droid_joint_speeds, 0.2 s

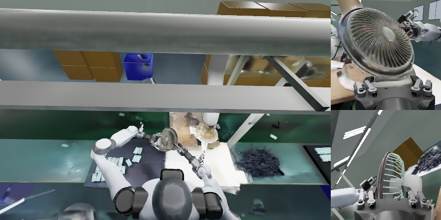R joints -85 55 28 131 71 -19 -15, 411 -65 165, 72 69 4, 56 -54 -63, 56. L joints 153 49 -86 -69 -87 -32 72, 452 32 77, -29 -93 -21, -96 29 0, 77. Camera -62 37 1155, 64 -2 -77, 0 -100 2

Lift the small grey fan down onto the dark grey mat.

[0.05, 0.09, -0.20, 0.05, -0.13, 0.03, 0.13, 0.82, 0.05, -0.16, -0.08, -0.04, 0.07, 0.02, 0.07, 0.48]
